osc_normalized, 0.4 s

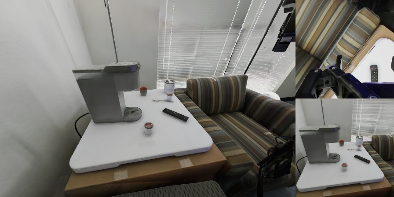R 365 -128 348, -5 2 -100, -2 100 2, 80. Camera 393 409 375, 65 -57 -50, -67 -75 -2

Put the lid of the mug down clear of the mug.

[0.269, -0.056, -0.100, -0.027, -0.063, -0.110, -0.81]
